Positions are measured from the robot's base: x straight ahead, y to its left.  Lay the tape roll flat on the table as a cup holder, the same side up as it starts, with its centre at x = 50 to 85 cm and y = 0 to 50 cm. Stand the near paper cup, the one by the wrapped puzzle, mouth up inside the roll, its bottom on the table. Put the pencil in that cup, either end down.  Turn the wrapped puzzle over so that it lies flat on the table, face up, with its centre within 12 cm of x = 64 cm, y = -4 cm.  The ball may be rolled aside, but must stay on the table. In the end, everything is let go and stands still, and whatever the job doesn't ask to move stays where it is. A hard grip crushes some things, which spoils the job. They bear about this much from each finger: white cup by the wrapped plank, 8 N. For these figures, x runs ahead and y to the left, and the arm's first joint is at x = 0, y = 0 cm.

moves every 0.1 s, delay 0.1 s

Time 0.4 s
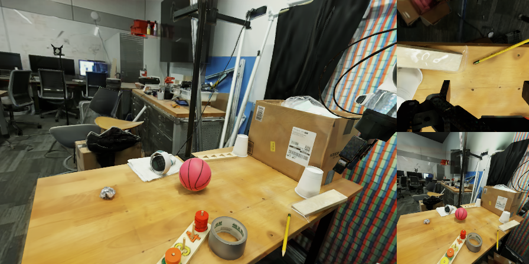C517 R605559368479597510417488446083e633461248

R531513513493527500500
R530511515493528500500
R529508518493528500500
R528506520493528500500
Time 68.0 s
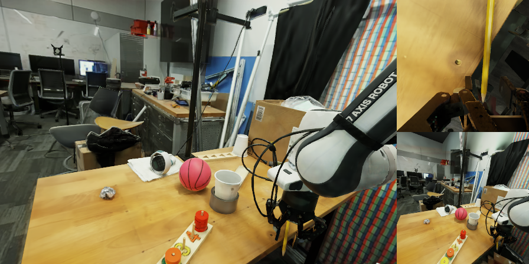C517 R568603350499600499587501452036e602451282

R503509503
R502509503
R502507503
R502505503
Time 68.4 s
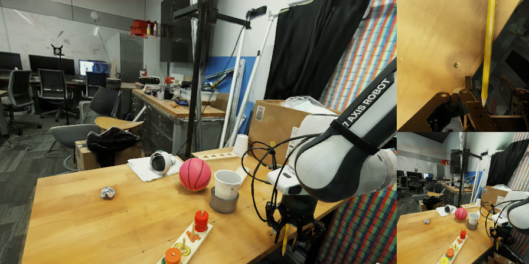C517 R568605350499600499588501452036e601451285

R502503503
R501502503
R501501503
R501501503
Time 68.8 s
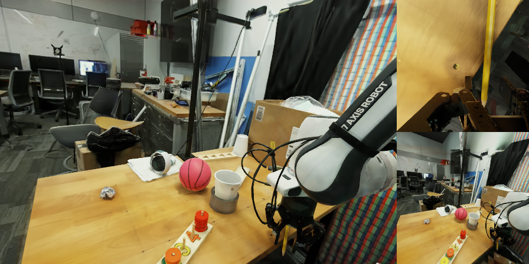C517 R568606350499600500587501451036e601451286

R500501502
hold
hold
hold
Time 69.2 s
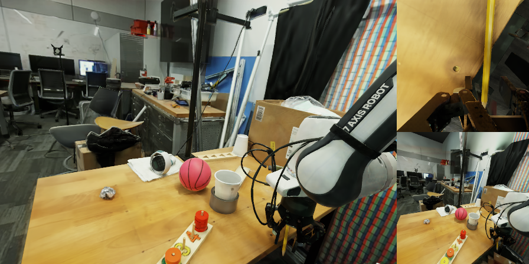C517 R569606350500600500587500451036e601451286

hold
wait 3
R500501499500500500465
R500501499500500500465
R501501499500500500468
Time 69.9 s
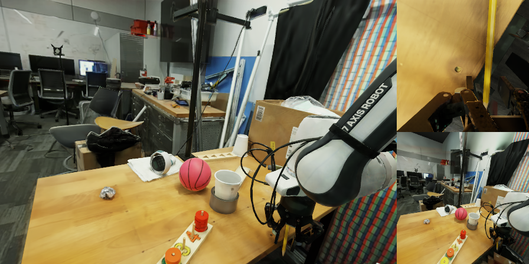C517 R568605351500600501587501451024e601451287

R502502497499500500477
R503502496499500499485
R504502496499500499493
R504502496499500499494
